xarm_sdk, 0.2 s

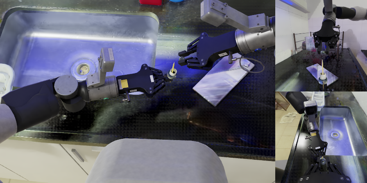R 425 -46 171, 6 82 -58, 100 -8 -2, 15. L 424 -11 80, 20 -98 -8, -98 -20 0, 2. Camera -3 7 858, 44 7 -89, 2 -100 -7
right.set_servo_cartesian([425.1, -45.8, 171.4, -178.1, -54.8, 83.8])
right.set_gripper_position(181)
left.set_servo_cartesian([423.9, -10.7, 79.7, -178.7, -85.1, -79.5])
left.set_gripper_position(30)

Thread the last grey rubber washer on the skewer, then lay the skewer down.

right.set_servo_cartesian([425.1, -41.8, 170.5, -177.9, -55.0, 83.7])
right.set_gripper_position(0)
left.set_servo_cartesian([423.8, -10.9, 79.8, -178.9, -85.1, -79.4])
left.set_gripper_position(0)
